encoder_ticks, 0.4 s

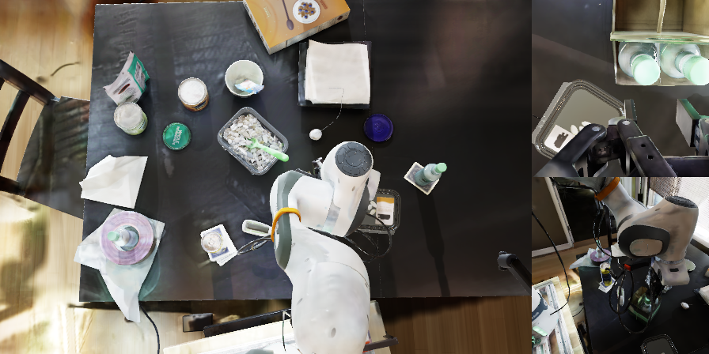R joints -17 4 -9 -140 2 144 45, 432 -211 201, 0 2 -100, 95 31 0, 39. Camera 283 -24 1352, 18 -4 -98, -20 -98 0
1853,2090,1944,453,2075,3683,2564,39

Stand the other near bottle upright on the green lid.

1857,2079,1941,442,2060,3685,2583,39
